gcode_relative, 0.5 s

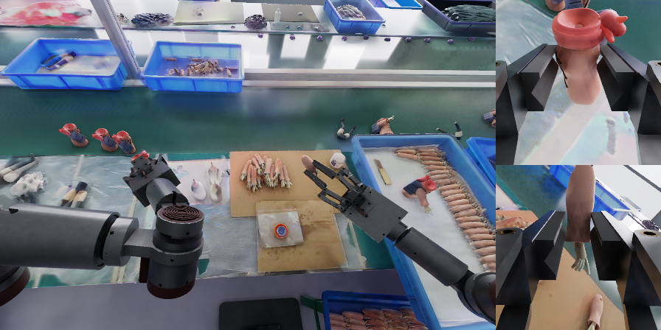R 457 -86 130, 81 56 -19, 57 -66 50, 19. L 510 370 77, 63 51 -59, 64 -77 1, 31. Camera 205 115 563, 53 -6 -85, -5 -100 4

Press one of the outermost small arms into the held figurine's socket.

T1 G91 G1 X-6.5 Y5.0 Z20.3 A-5.5 B-12.5 C15.5 S0.0
T2 G91 G1 X0.0 Y0.0 Z0.0 A0.0 B0.0 C0.0 S0.0
